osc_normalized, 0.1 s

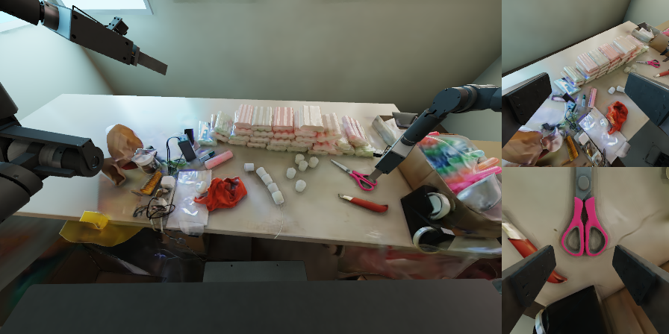R 522 -490 84, 0 0 -100, 66 -75 0, 63. L 618 256 450, 58 -49 -65, -65 -76 0, 86. Base. Head 0 52. Camera 150 1 613, 61 1 -79, -1 -100 -2

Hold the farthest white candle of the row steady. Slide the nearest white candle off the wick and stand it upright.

[0.000, 0.002, 0.027, 0.000, 0.000, 0.000, -0.42, 0.000, 0.000, 0.000, 0.000, 0.000, 0.000, -1.00, 0.000, 0.000, 0.000, 0.000, 0.000]
